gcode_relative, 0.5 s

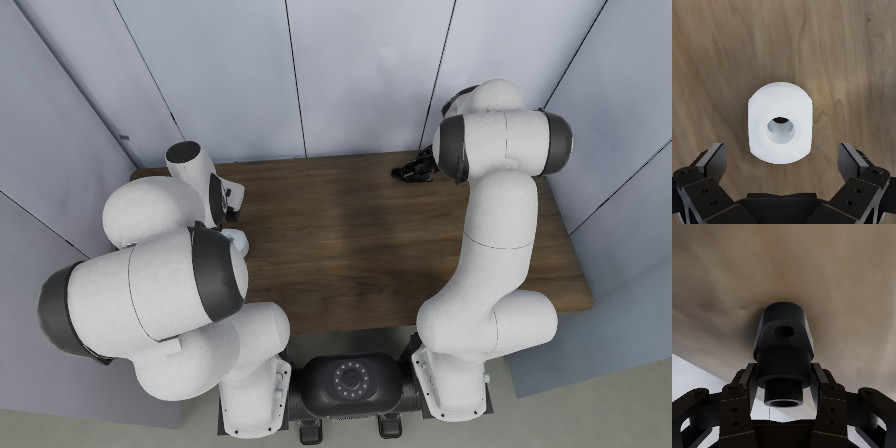R 576 -244 39, 22 68 -70, -95 31 0, 40. L 350 317 144, 0 1 -100, -98 18 0, 85. Camera -190 35 1110, 48 -2 -88, -7 -100 -2

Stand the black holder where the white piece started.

T1 G91 G1 X-0.3 Y-0.1 Z0.3 A-0.1 B0.2 C0.0 S79.7
T2 G91 G1 X0.0 Y0.0 Z0.0 A0.0 B0.0 C0.0 S85.0
